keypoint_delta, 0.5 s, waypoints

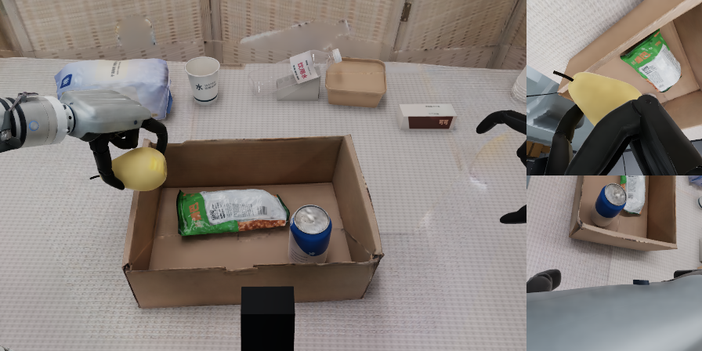R 283 428 368, -58 78 26, -12 -39 91, 101, tips -4 77 139, -9 164 140, -18 80 87, -32 84 75, -49 86 65. L -182 511 452, 42 86 -31, 59 0 80, 68, tips 22 83 131, 41 140 145, 31 82 79, 47 86 69, 60 82 58. Camera 689, 0 76 65, 100 0 0

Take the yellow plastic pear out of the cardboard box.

L431518530474502480536502547t500500500
